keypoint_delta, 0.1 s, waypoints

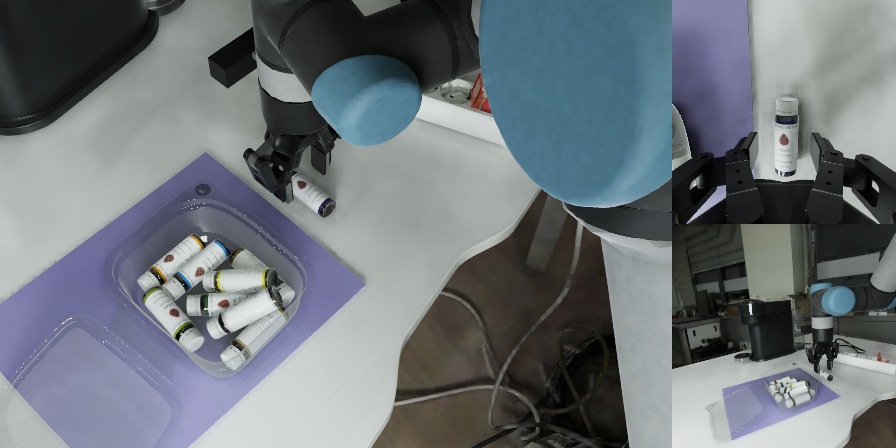R -37 770 591, 0 100 -1, 70 1 72, 47. Camera 812, 0 83 56, 100 0 0

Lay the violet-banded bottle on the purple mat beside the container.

R498460502496501499503500505
